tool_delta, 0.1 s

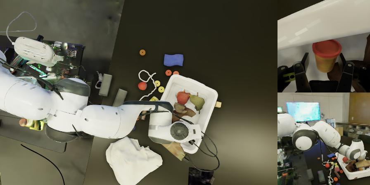R 244 1107 -58, 26 96 -8, -73 25 63, 62. Camera 1139, 0 99 16, 100 0 0

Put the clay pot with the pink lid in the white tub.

R500499491500500500499
